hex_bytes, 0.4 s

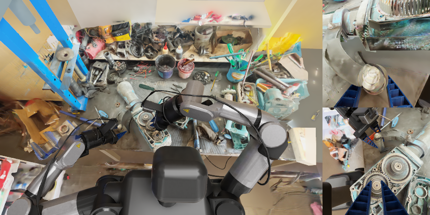R -48 766 285, -55 83 0, 15 10 98, 17. L -224 928 310, 62 62 49, 62 1 -79, 39. Camera 991, -1 90 43, 100 1 0

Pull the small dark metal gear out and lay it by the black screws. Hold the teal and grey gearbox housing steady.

7B099C79E7868C5834FFF80480F80A7F280E7EE43D
